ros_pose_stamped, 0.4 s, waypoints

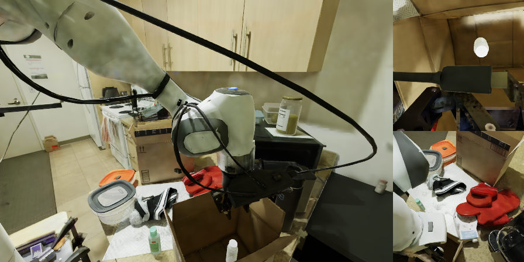R 507 -294 231, 13 -5 -99, -88 45 -14, 52. Camera 187 -458 611, 65 67 -36, 72 -70 0
pose: {position: {x: 0.5073, y: -0.2944, z: 0.2308}, orientation: {x: -0.521, y: 0.851, z: -0.057, w: 0.042}}
gripper: {position: 0.0525}

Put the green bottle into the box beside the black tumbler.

pose: {position: {x: 0.4793, y: -0.2649, z: 0.3040}, orientation: {x: -0.463, y: 0.884, z: -0.053, w: 0.022}}
gripper: {position: 0.0517}
